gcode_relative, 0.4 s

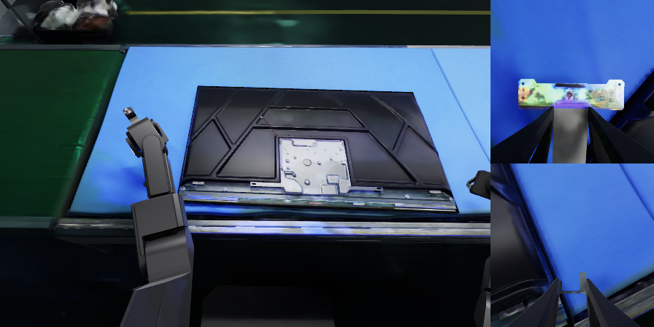R 451 -604 110, 45 -23 -87, -42 -91 2, 27. L 570 411 134, 33 26 -91, 62 -79 0, 37. Camera 141 98 806, 48 1 -88, 1 -100 0

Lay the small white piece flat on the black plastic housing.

T1 G91 G1 X-1.6 Y48.5 Z0.3 A0.4 B-0.3 C1.6 S25.6
T2 G91 G1 X-3.6 Y-10.3 Z0.2 A-0.1 B0.5 C-2.4 S34.7
